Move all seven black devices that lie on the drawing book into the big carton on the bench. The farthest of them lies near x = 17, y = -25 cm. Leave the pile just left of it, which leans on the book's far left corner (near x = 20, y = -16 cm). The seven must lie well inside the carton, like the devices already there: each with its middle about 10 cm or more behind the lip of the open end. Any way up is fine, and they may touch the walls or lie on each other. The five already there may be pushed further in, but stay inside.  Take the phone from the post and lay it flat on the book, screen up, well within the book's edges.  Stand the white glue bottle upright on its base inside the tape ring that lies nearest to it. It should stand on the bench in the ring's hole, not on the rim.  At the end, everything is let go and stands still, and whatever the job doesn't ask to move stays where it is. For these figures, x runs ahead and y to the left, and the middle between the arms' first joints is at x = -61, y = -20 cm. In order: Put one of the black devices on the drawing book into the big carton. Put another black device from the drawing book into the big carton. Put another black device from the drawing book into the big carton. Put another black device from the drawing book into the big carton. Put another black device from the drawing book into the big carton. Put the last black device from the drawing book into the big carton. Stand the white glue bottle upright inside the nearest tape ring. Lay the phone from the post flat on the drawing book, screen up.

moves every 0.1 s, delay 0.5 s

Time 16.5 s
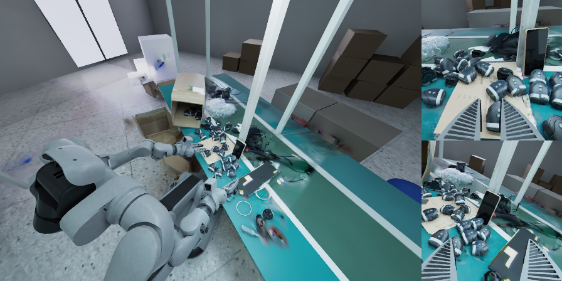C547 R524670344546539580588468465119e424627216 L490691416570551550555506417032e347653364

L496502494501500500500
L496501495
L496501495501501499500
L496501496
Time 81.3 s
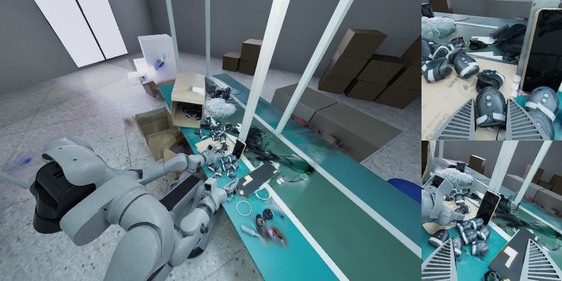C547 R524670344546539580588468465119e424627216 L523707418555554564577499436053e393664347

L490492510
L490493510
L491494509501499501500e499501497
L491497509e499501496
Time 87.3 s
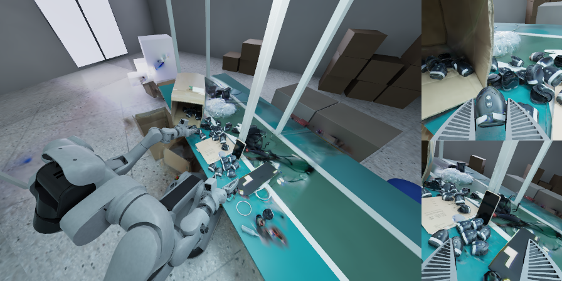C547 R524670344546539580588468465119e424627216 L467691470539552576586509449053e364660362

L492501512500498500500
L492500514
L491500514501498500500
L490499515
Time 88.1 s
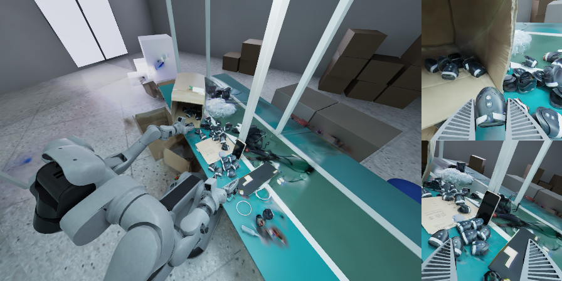C547 R524670344546539580588468465119e424627216 L460692478537552577587511452053e361658364

L493501515501497501500
L493501516501497500500
L493501516501497500500
L494501515501497501500
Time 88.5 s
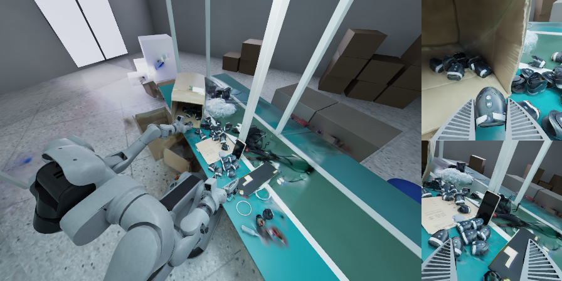C547 R524670344546539580588468465119e424627216 L457693483535552578588511453053e361657366

L496502515501497501500
L497502515501497500500
L497502516501497500500
L497503516501497501500
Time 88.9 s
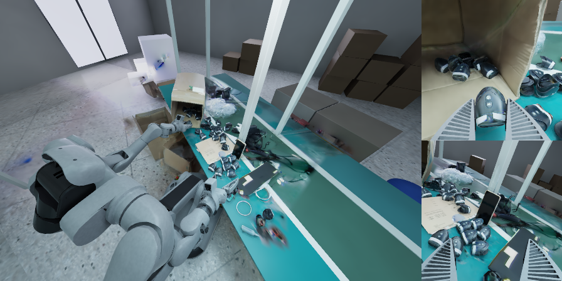C547 R524670344546539580588468465119e424627216 L454694488532552579589512456053e362656368

L497503516501497501500
L497502516501497500500
L497502516501496500500
L499501511
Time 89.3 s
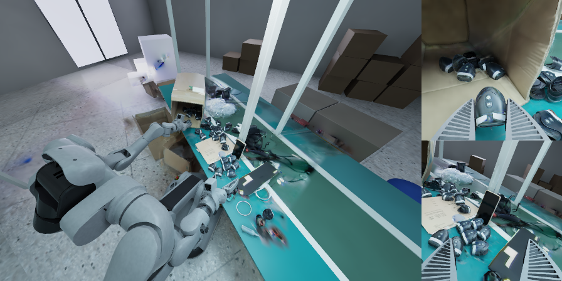C547 R524670344546539580588468465119e424627216 L453696493528552581591513460053e364655370

L500500511
L498500515501498501500
L498500517
L499500516501498500500
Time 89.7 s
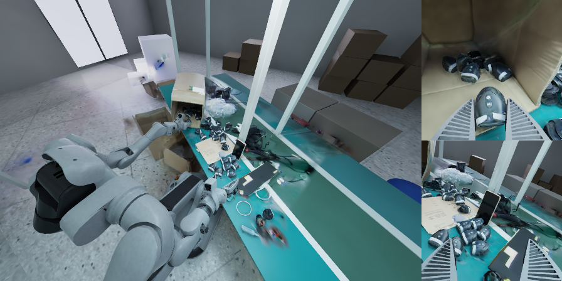C547 R524670344546539580588468465119e424627216 L451698499525551582592513464053e367654372

L499500516
L500500516501499500500
L500500517501498501500
L500499512
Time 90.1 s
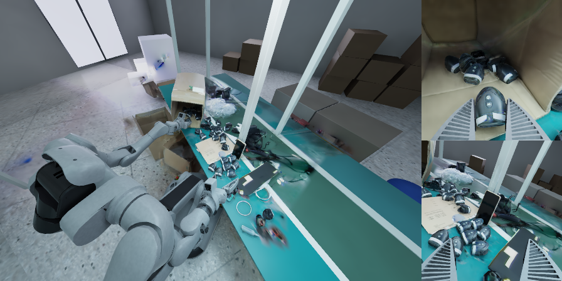C547 R524670344546539580588468465119e424627216 L451700503522551583593514466053e370652375

L501497512
L500498514
L500497516
L499497517
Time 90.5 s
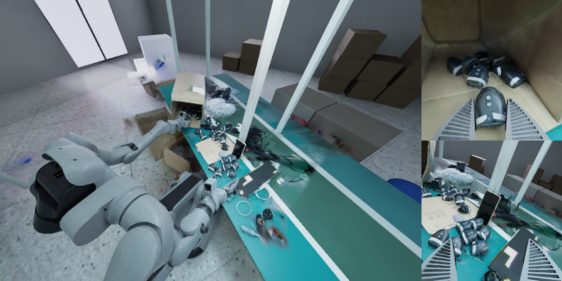C547 R524670344546539580588468465119e424627216 L450701509520551584594515469053e373650378

L499496517
L498496517
L498496515
L499497514
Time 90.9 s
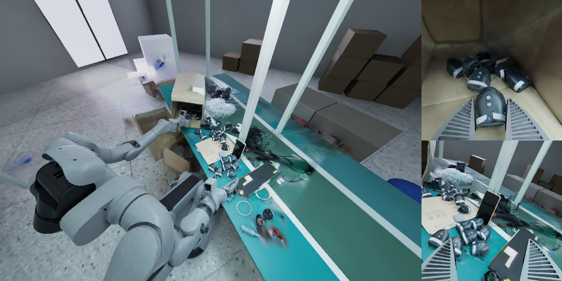C547 R524670344546539580588468465119e424627216 L450702514519551584594515470053e376647381

L499497509
L499497508
L500498509
L500497510
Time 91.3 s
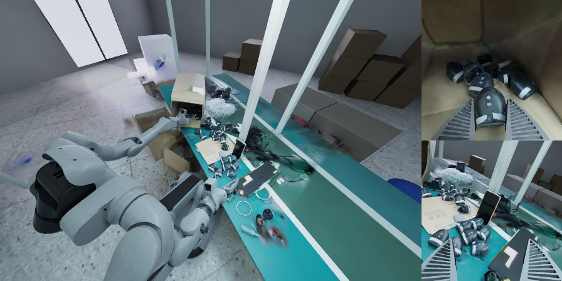C547 R524670344546539580588468465119e424627216 L450702520519551584594515470053e378644385

L500497509
L500497508
L500498507
L501498506
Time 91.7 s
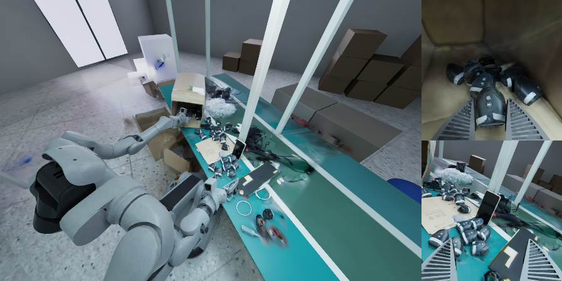C547 R524670344546539580588468465119e424627216 L449701523519551584594515470053e379641387

L501498506
L501497506
L501497506
L501498506
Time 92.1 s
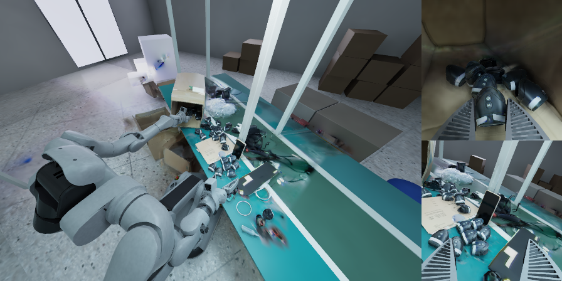C547 R524670344546539580588468465119e424627216 L449701526519551584594515470053e381638389

L501498505
L501498505
L501498506
L501498506
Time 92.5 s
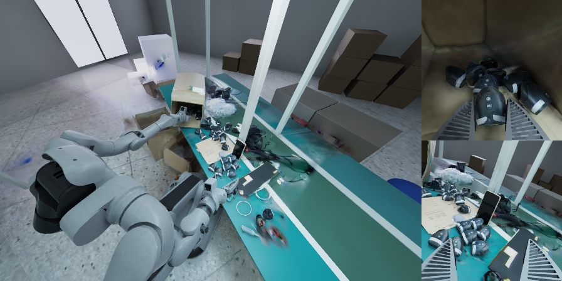C547 R524670344546539580588468465119e424627216 L449701528519551584594515470053e382636390

L501498506
L501498504
L501498502
L502498501
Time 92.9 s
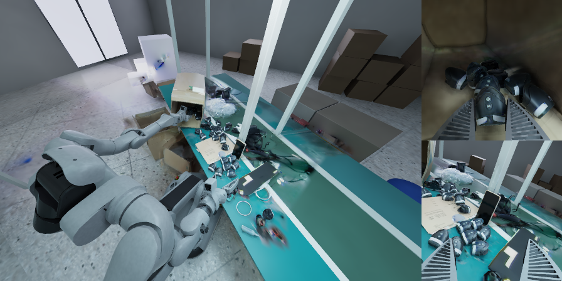C547 R524670344546539580588468465119e424627216 L449701530519551584594515470053e384634392

L502498501
hold
hold
hold
